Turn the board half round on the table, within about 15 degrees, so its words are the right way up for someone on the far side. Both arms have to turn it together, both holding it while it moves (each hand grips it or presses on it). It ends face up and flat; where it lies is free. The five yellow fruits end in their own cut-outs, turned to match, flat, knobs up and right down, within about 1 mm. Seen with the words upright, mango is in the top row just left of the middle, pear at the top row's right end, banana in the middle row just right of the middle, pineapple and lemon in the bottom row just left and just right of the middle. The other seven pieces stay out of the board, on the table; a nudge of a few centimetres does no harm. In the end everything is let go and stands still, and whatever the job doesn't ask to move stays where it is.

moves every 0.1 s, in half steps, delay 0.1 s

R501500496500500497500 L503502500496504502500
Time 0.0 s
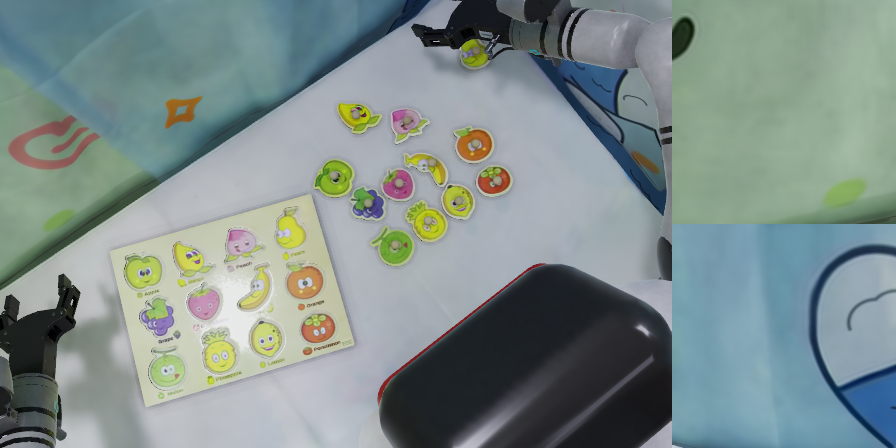C580 R533692360435560546558502581064e597652271 L409691263471559576592497538065e480652180

R502502491498500496500 L505504496493506502500
R506506472491498486500 L516510492483522510460
R513512455485498476500e532490514 L528516486471538516460e445476457
R515512444484496468500e537486527 L534520481463552520460e423466453
R525516439483496460500 L534522471460560520467
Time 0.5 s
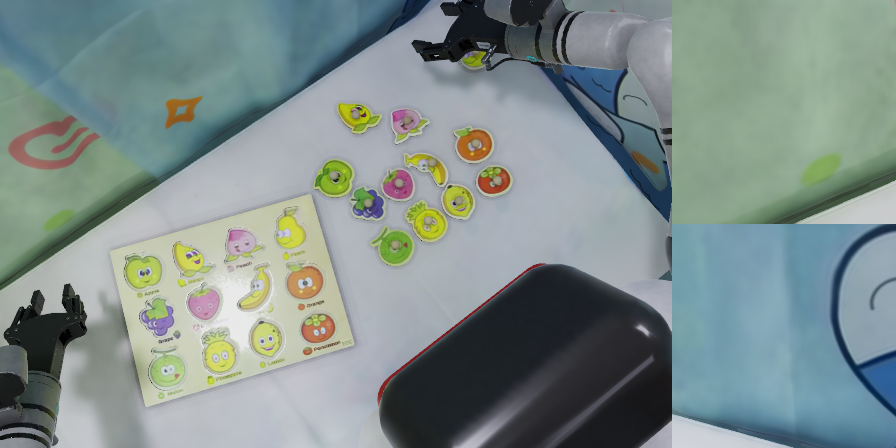C580 R535694351444574538558502581064e598651274 L415694261483570570599511513022e471648177

R525512436481494458460 L536524472464566518479
R518508436481494461460 L538522476468568516494
R519510437480494463472 L538522476473570512500
R516510435480494463491e475482564 L540520477477572508500
R516510435479494462500e469480565 L540520477482572504500
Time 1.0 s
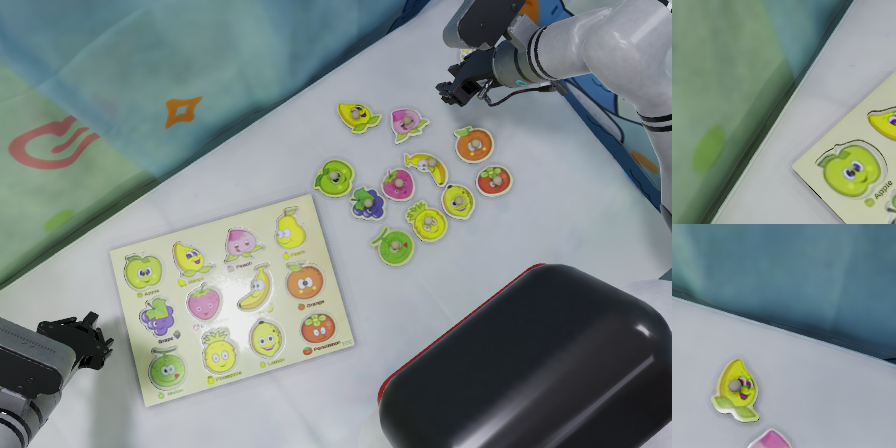C580 R541698333473594520556499583025e595648286 L425702254511586550584519449000e454638177

R518508439479492462500 L538518479486574502500
R519508437477494463500 L538520479492574497500
R516510435477494463500 L539518481496574495500
R516510432476494465500e453478540 L535514483499560492500
R514510431476496465500e455476537 L530510490502550491500
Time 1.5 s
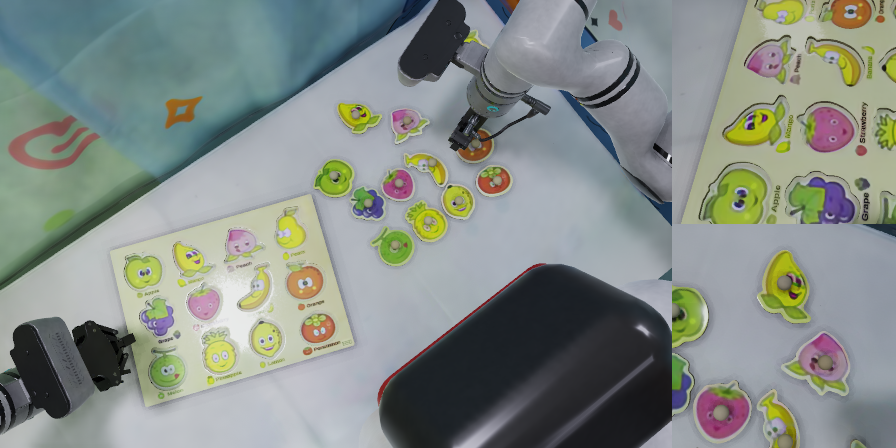C580 R546701316505600498552499586025e583644297 L435707247539588528535514407000e443630188

R516506445480496470500 L516504495502528494500
R510506453484494475500 L509498502500512497500
R505504469489496484500
R500502483493498492500e496484522
R500500493e506484522
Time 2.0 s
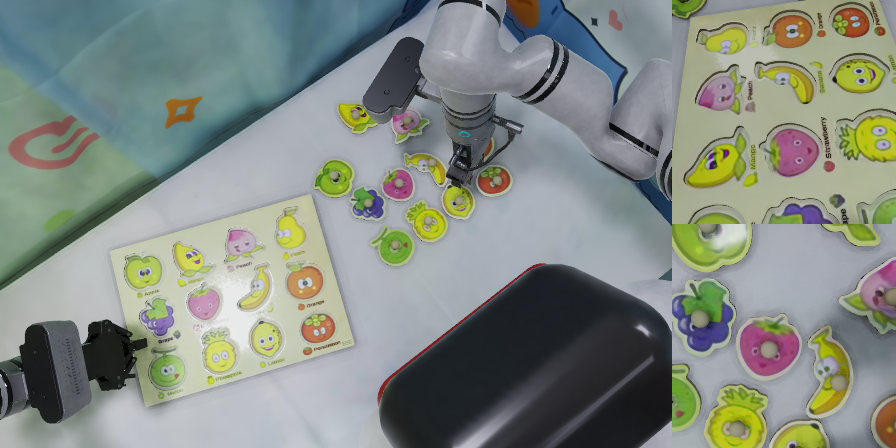C580 R548703305524596486550500587025e576641301 L438708247544587523523514404000e440628195

hold
hold
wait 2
R495504504 L498502499
R490506507 L498504499
R470520517 L496508499
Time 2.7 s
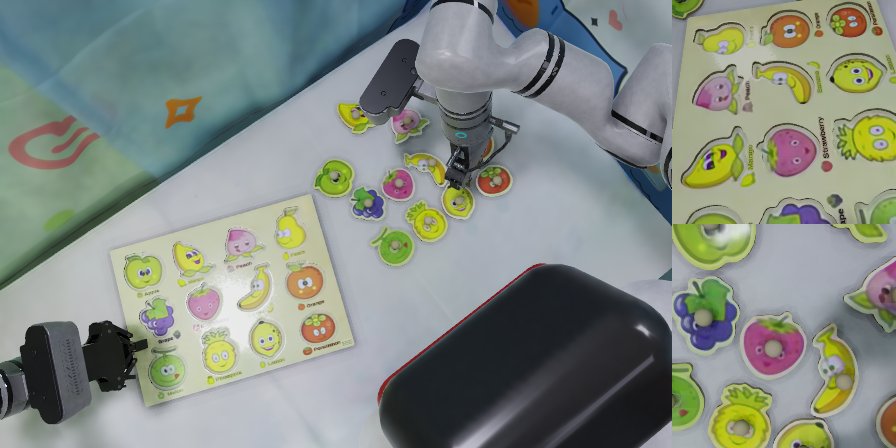C580 R548703306524596486549500587025e575638304 L438708246545587522522513403000e440627195

R454534525502498501500e468474523 L493512500
R451542526e466474522 L493518500
R459540525 L497522500
R478532513 L499520502
R490524503 L499516502
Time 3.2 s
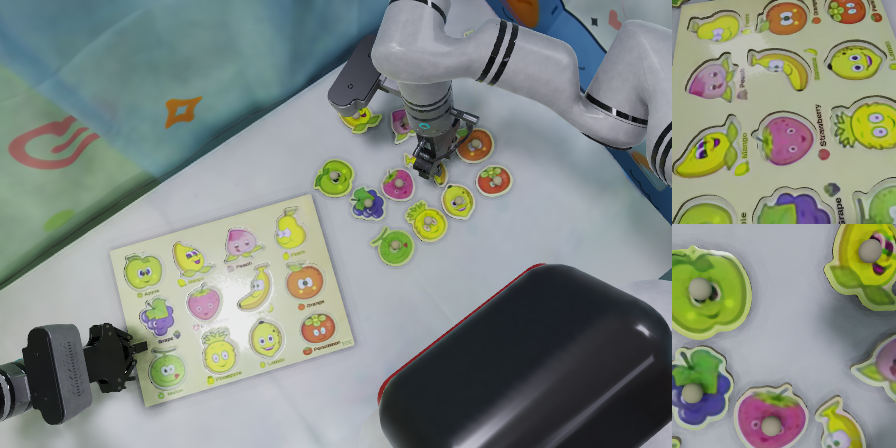C580 R538712312523596487549500587025e569635306 L437712246545587522522513403000e440627197

R498518499 L496514502
R498514499 L494514501
R498508499 L494510501
L496508502
R500502500500498500475 L496508502
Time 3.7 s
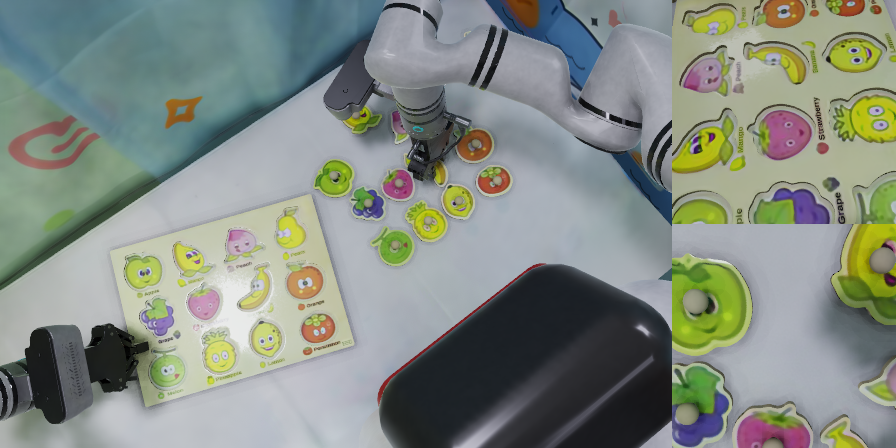C580 R538715312524596487549500587025e568635306 L436714246546586522522513403000e440627200

R500502500500498500475 L496508502
R501502498498498499486 L496508502
R501502498498500499490 L496508502
R501502498500500500490 L496508502
R501502498500500500490 L496508502
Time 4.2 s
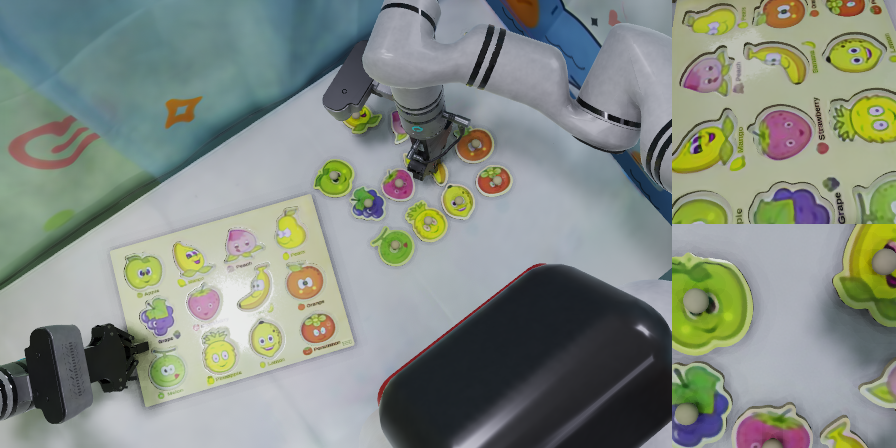C580 R538715312524596487548500588011e567635306 L436714246546586522522513403000e440627200

Re502494507 L496508502
L496508502
L496508502
L496506502
L496508502
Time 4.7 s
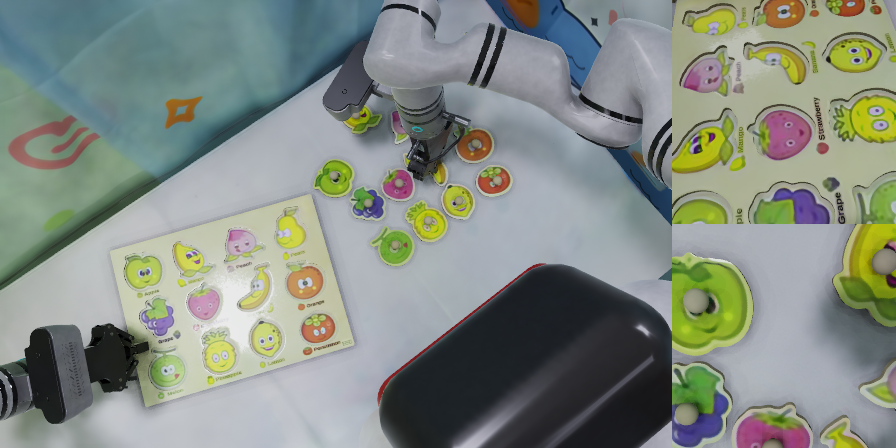C580 R538715312524596487548500588011e568634307 L436714246546586522522513403000e440627200

L496508502
L497508500
L497508500
L494508501
L494508501
L496506502
L497508500
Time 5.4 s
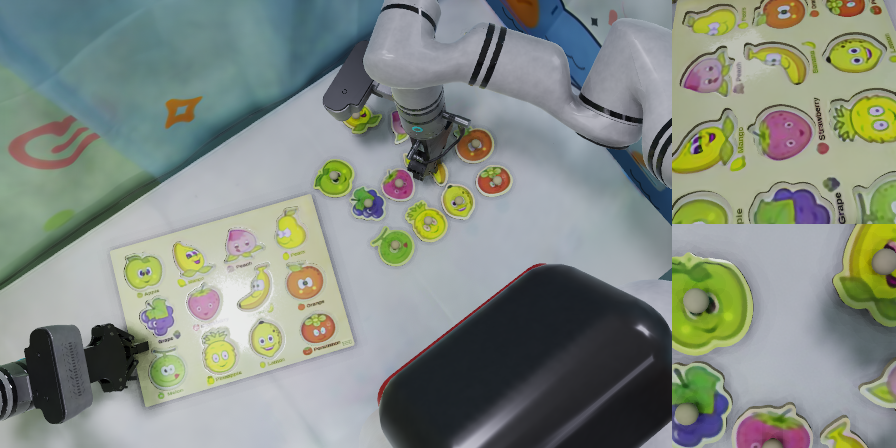C580 R538715312524596487548500588011e568634307 L436714246546586522522513403000e440627200

R501492498 L497504500
R501484498 L499502502
R498462499 L500500503
R494444498502504501490 L502498501
R467450478505520506490
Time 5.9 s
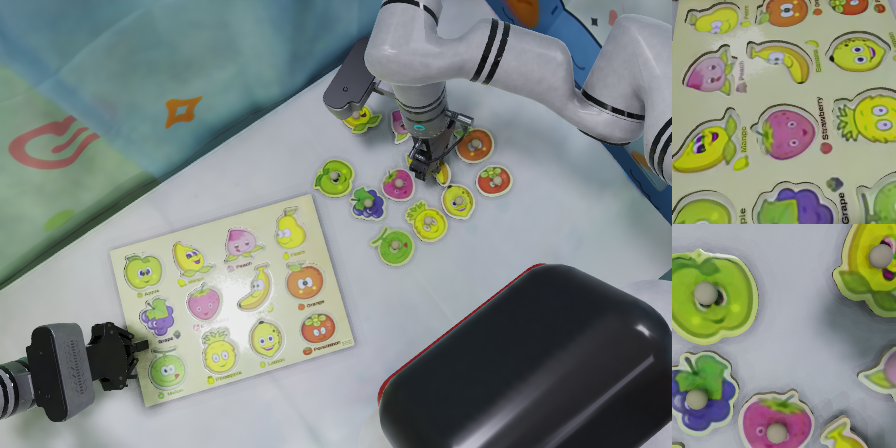C580 R538709311524596487549500587011e567634306 L436714246544587522522514403000e440627199

R445466459508532509490
R414484431508546513490
R396492415508558516490e465516467
R389494405507562518490e462516464
R389492405504560518490
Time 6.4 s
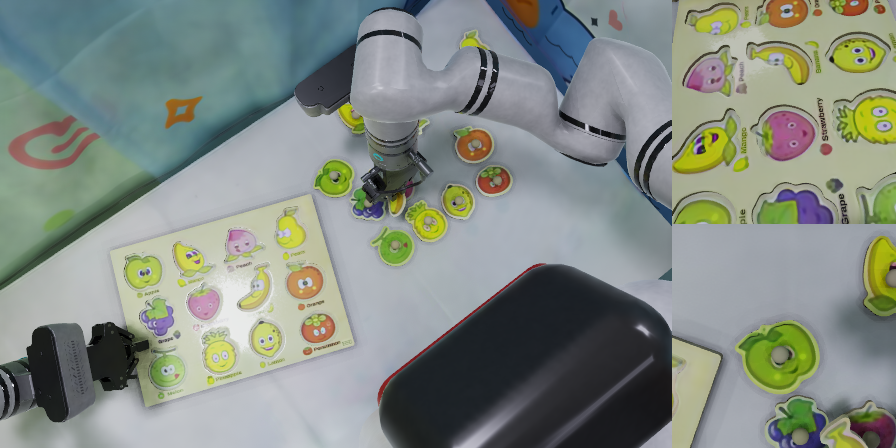C580 R517704294507599487585501553011e561637300 L436714246545587522522513403000e440627199

R389492405501562518490
R386490402497562520490
R386490402494562521490e461502461
R387492401491564518490e460480493
R391492409490558517490
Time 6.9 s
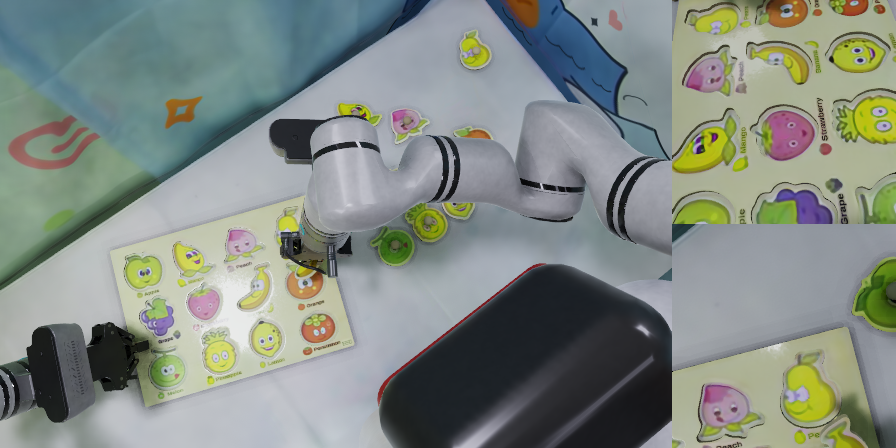C580 R488703270483598488598516493011e551639290 L436714246545587522522513403000e440627199

R395492414488556519490
R420492433489542514490
R443492453493526510490e465466504
R470496480496514505490
R488496493
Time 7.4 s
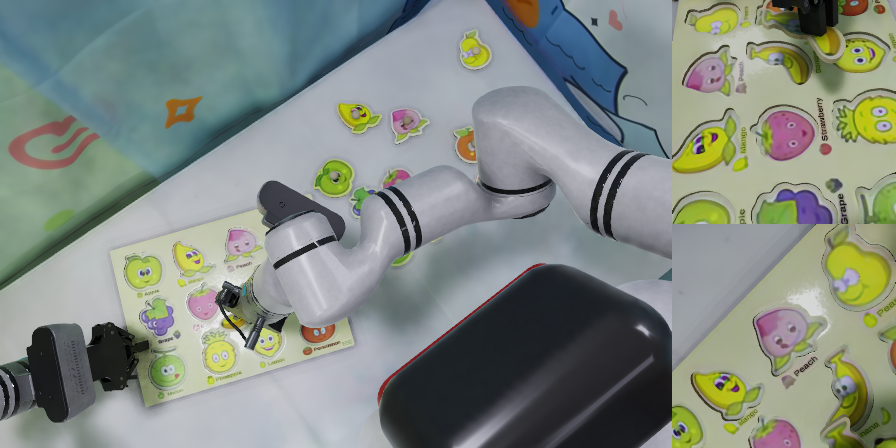C580 R470701255469594488588524458011e542632290 L436714246545587522522513403000e440627199

R498500506e495486514
Re495486514
R498500506
hold
hold
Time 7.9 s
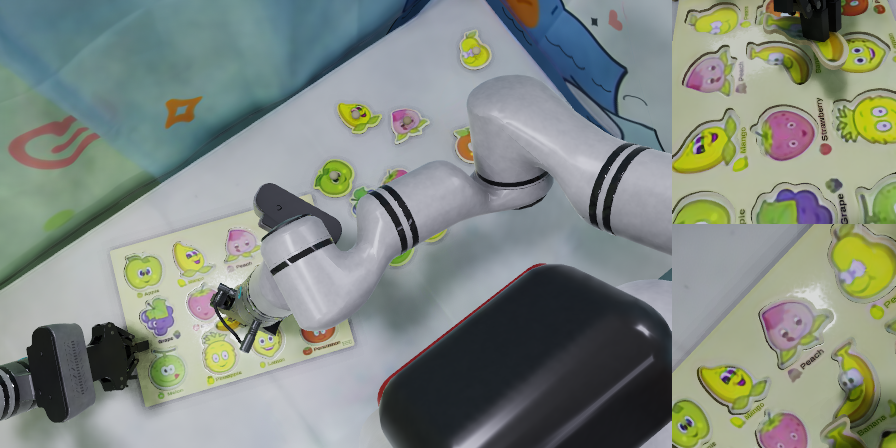C580 R470701255469594488588524458011e541630291 L436714246545587522522513403000e440627199

hold
hold
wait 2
R502502504
R506506509
R513520522
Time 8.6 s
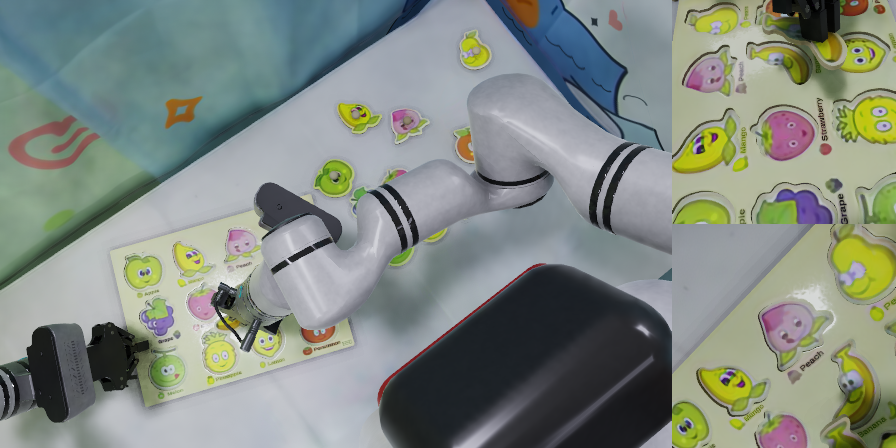C580 R471702256469594488588524458011e542630293 L436714246545587522522513403000e440627199

R519530534500498500490e520490540
R521538538e522486541 L500502500
R514536538502498501490 L498506499
R509530522 L496506499
R504524508 L494508501
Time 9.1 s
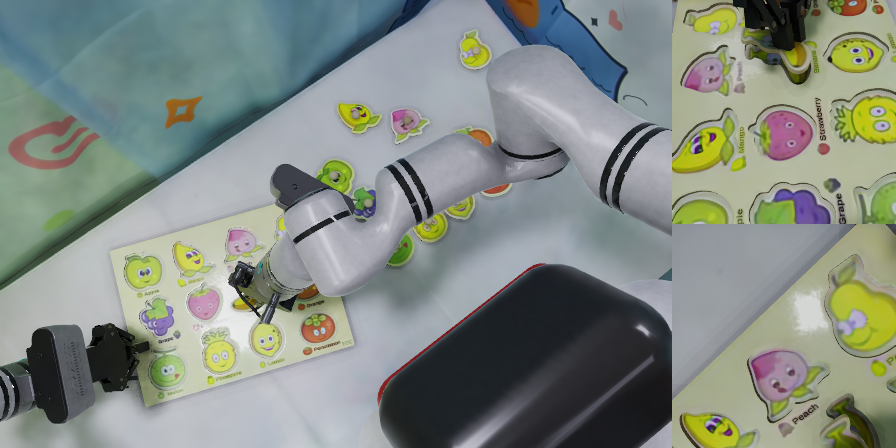C580 R475710263469594488588524460011e546629298 L436714246545586522522513403000e440627199

R500516500e494488508 L494508501
R501512498e493484510 L494508501
R500506500 L494508501
R503506500 L494508501
R509504494 L494508501
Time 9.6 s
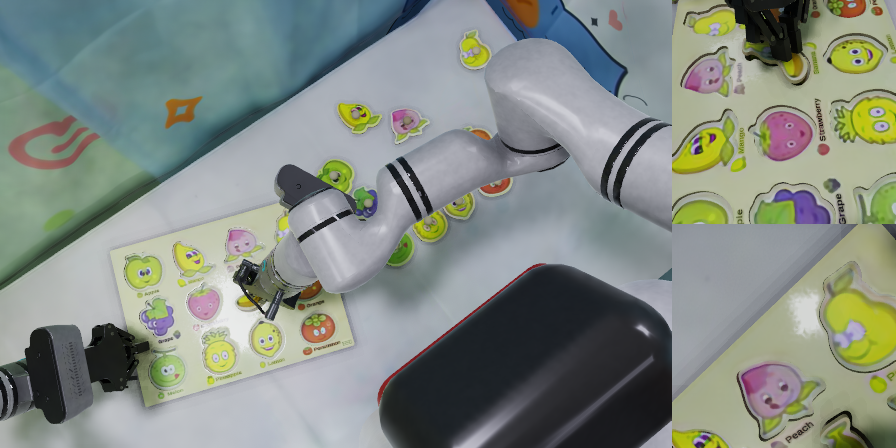C580 R475713264469594488588524460011e546628299 L436714246546586522522513403000e440627200

R513502490e499488512 L494508501
R509502494496500495490e489478512 L494508501
R507502498493498490490 L494508501
R506504499487500480490 L494508501
R506504499483500472490 L494508501
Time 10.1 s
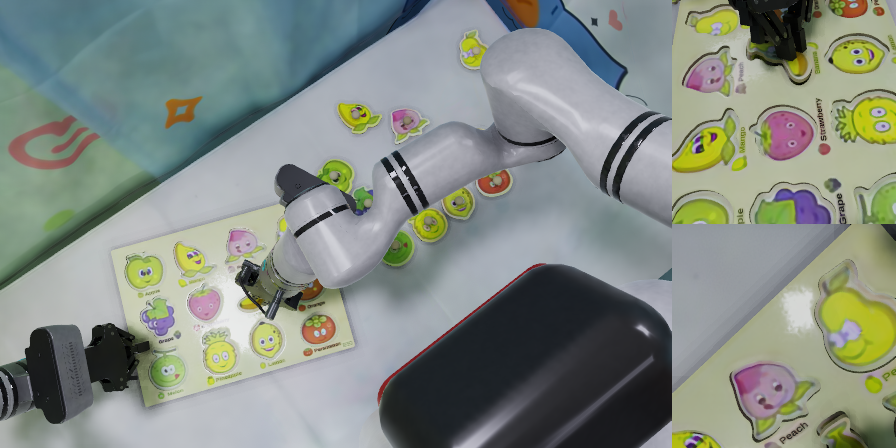C580 R476714263474595483590517459011e543625299 L437714246546586522522513403000e440627200

R506504499488498476490 L494508501
R506504499492496484490 L494508501
R507504500497492490490 L494508501
R508502503499488494490e482480494 L494508501
R505502504501490498490e486482499 L494506501
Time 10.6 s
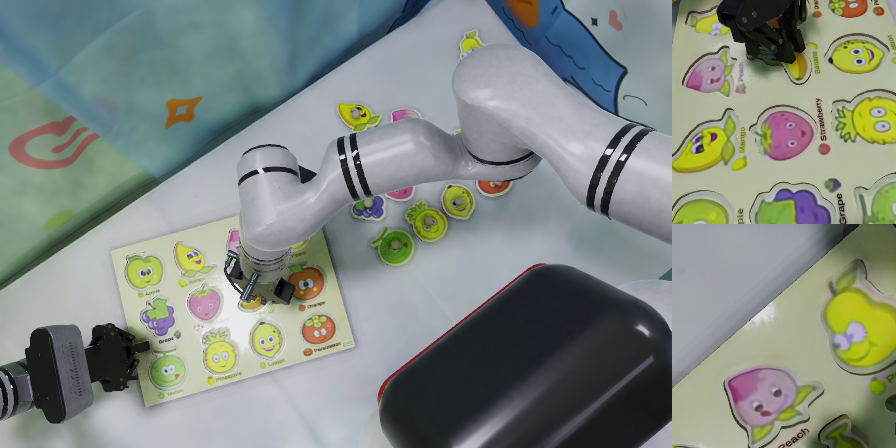C580 R476714263487596476593504463011e537622295 L437714246546586522522513403000e440627200

R502502504501494498490 L496506499
R502500504501496498514 L497502500
R503496502501500498514 L500498503
R502496501501500498512
R500498500
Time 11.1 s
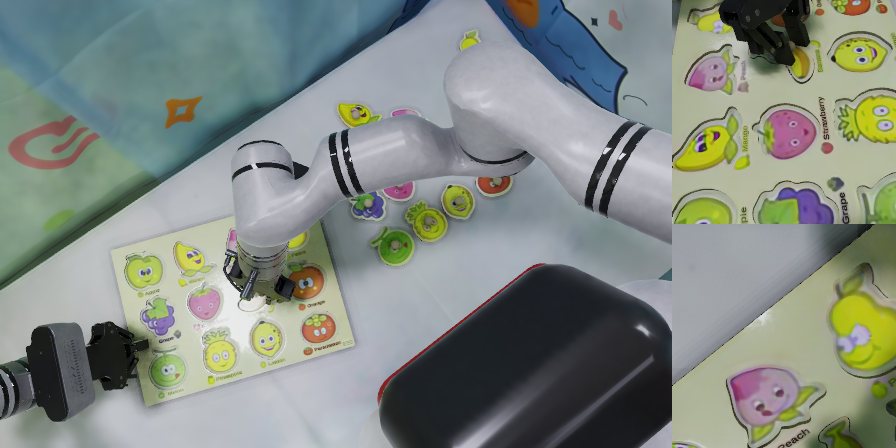C580 R476713264489596476594503466023e535619295 L436714247545587523522514403000e440627199

hold
R501500496
R501500496
hold
hold
hold
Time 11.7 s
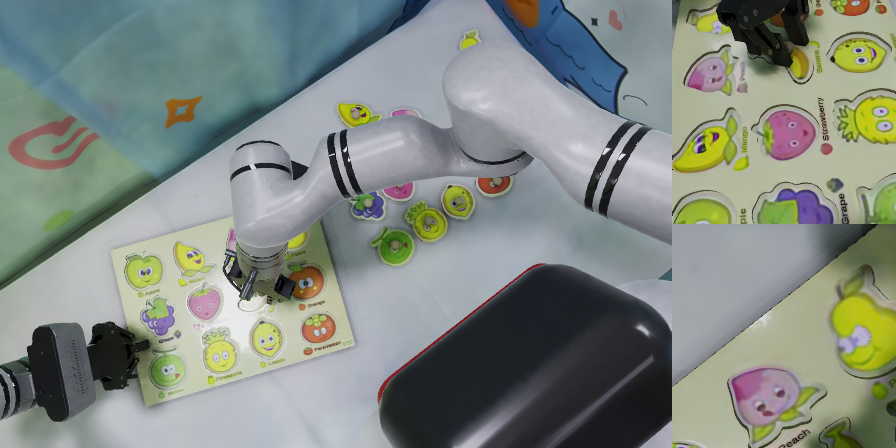C580 R476714264489596476594502466024e535618295 L436714246545587522522513403000e440627199

hold
R500492500
R500486500
R502470504500498503500
R504458508500496503500
R526470539506474505500
R542484561511454508500
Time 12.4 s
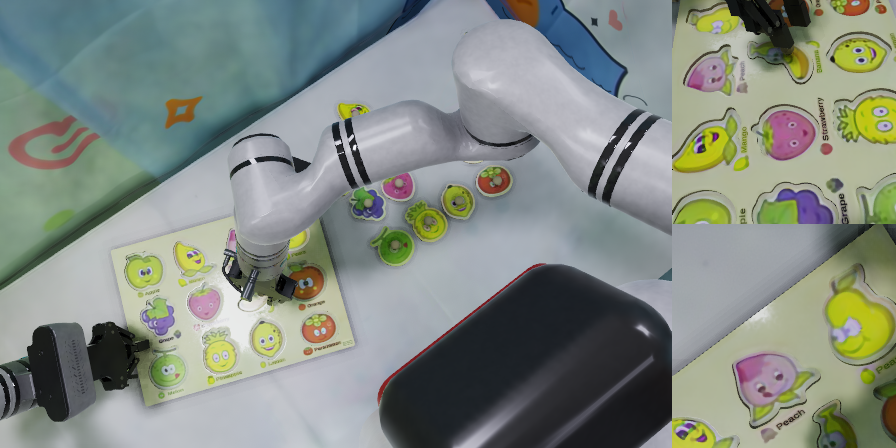C580 R478706265489596476597506476024e538616301 L436714246545587522522513403000e440627199

R568496593517432510500
R581498613520416513500
R590498624522412511500
R592498624522410511500
R594498622520410507500
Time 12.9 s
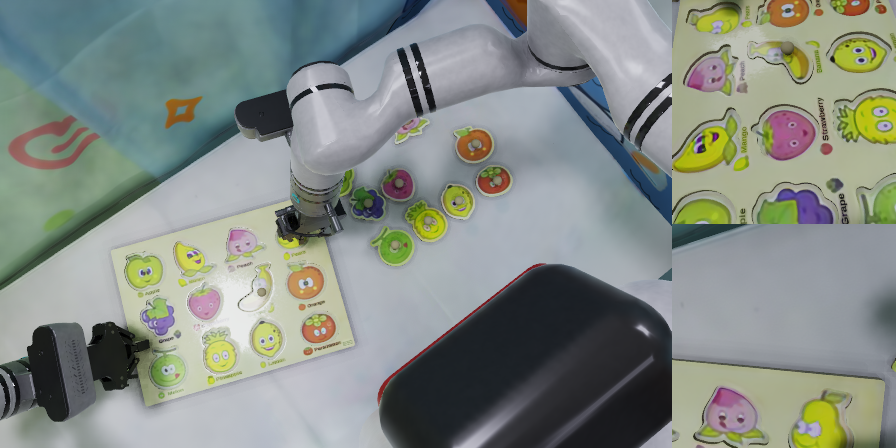C580 R497705290493599485583514554024e553611314 L436714246545587522522513403000e440627199

R594498622518410506500
R592498618516410505500
R595498620518410503500
R593498619517410500500
R594498618515410496500e575486513
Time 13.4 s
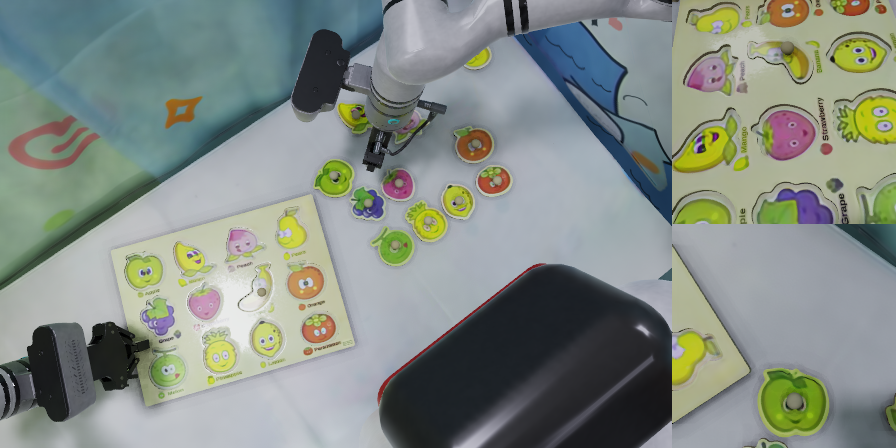C580 R520705319496600496507504600024e572605324 L436714246545587522522513403000e440627199

R596498616514410495500e570490507
R597498617515412494500
R597498617514412491500
R596498616513410490500
R593498609510416487500
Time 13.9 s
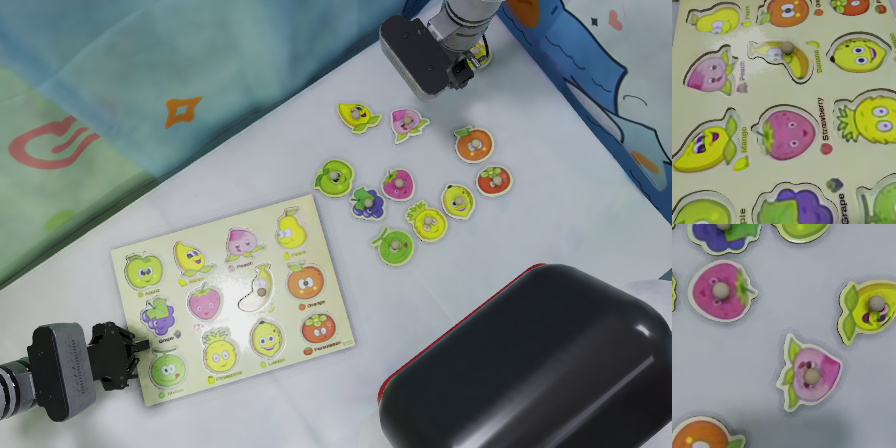C580 R542704348501600507426495567024e586601325 L436714246545587522522513403000e440627199

R590498604510420487500
R564498575507444490500
R546500549503468492500e515510496
R517500520500484497500e507512498
R512504504
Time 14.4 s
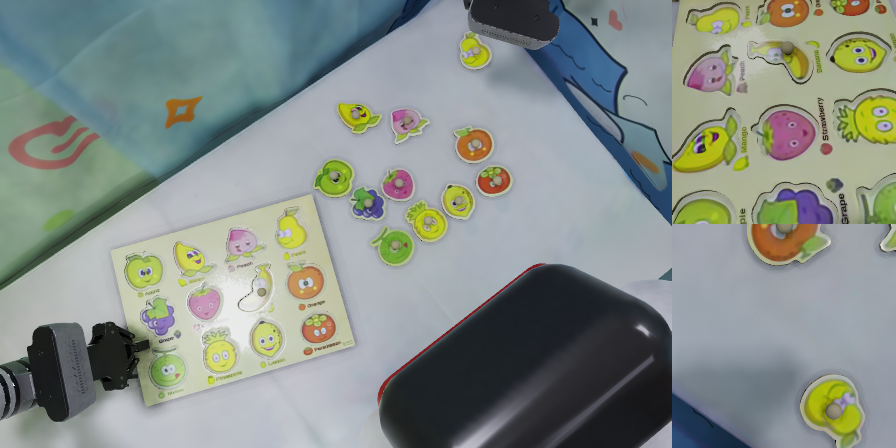C580 R556703365503599513403500526024e591600325 L436714246545587522522513403000e440627199

R504504498
hold
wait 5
R498502496
R499506492
R494520475500496500500
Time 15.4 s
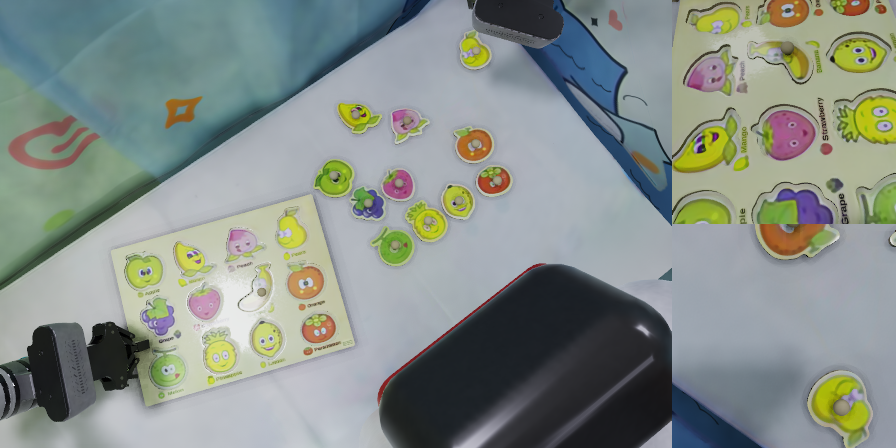C580 R556704365503599513404500526024e592602325 L436714246545587522522513403000e440627199

R493534462
R491542458500496500500
R492542467500494500500
R497534480
R499526492
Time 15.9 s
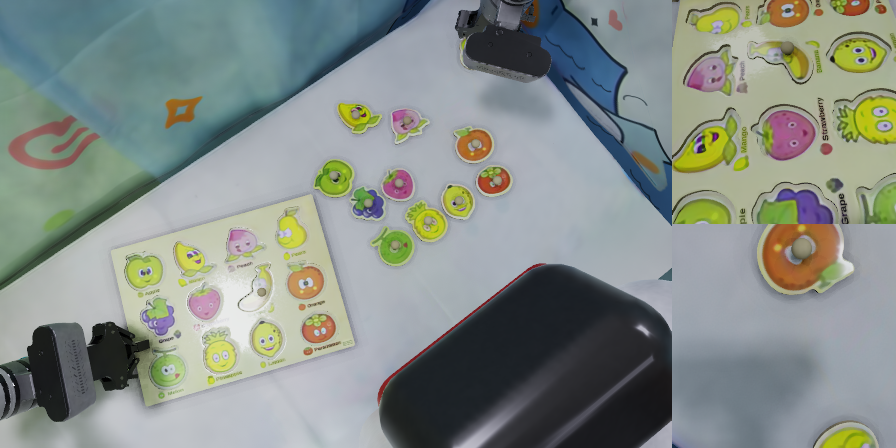C580 R554713357503599513403499523024e592605324 L436714246545587522522513403000e440627199

R501518498
R501514498
R503508500
R503504500
R503502500501500498476
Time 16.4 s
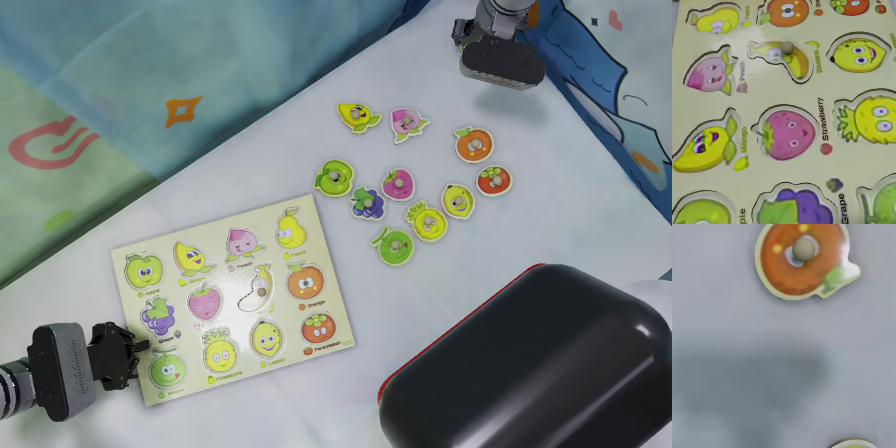C580 R554715357502599513403499523024e591607323 L436714246545587522522513403000e440627199

R503502500501500498476
R502502497498500499487
R500500497498500499490
R500500497500500500490
R500500497500500500490
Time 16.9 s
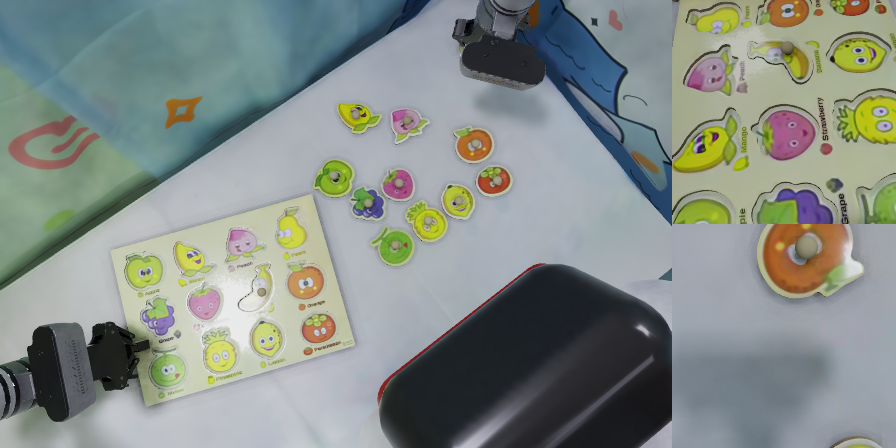C580 R554715357503599514403500523011e591607323 L436714246545587522522513403000e440627199

hold
hold
hold
R502492501
R502484501
R496460499
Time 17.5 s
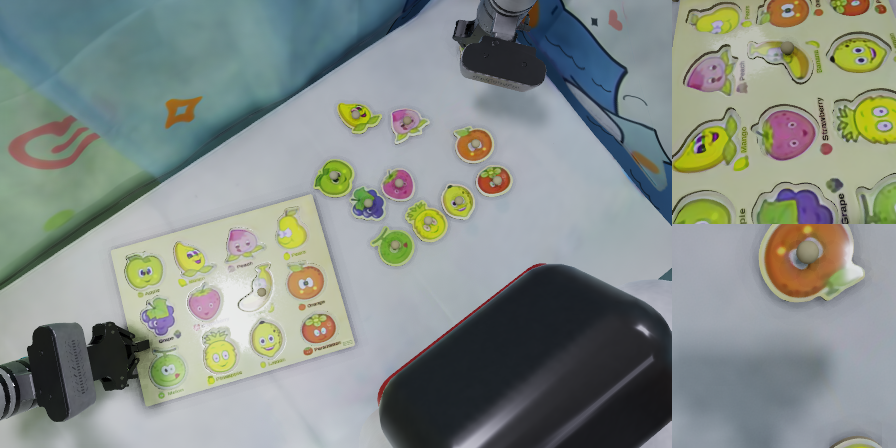C580 R555715356504599513403501523011e591606324 L436714246545587522522513403000e440627199

R488440499
R464448481503502502490
R447464461505506504490
R418480429505504506490
R403488416505504506490
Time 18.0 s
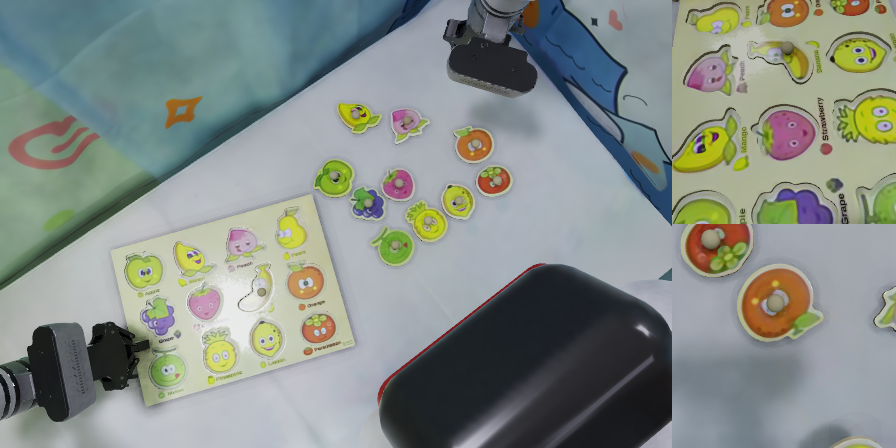C580 R546705348503599515404498529011e588602325 L437714246545587522522513403000e440627199

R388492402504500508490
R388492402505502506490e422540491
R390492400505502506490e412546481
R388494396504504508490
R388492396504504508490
